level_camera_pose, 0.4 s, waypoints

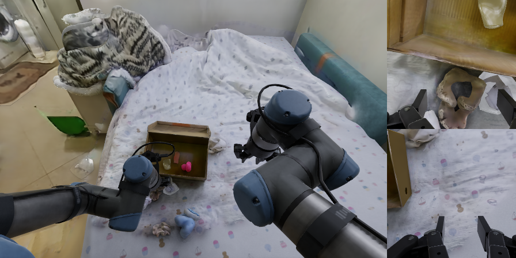R 193 521 353, 3 97 26, 99 0 -13, 41. L -159 733 365, -1 95 31, 99 -2 10, 81. Camera 987, 0 72 69, 100 0 0
R548630338503597526599500487041 L460683341499595531599498510081

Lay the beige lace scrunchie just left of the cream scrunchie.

L460688343499595531599498510080
